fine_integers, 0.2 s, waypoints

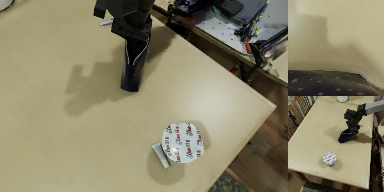R 406 6 82, 23 -26 -94, -74 -67 0, 31. Camera 656 320 542, -28 -34 -90, -75 66 -2
40615,610,8245,26984,-12002,4905,3066

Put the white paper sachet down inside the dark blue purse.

40485,772,6783,27047,-12040,4818,2388
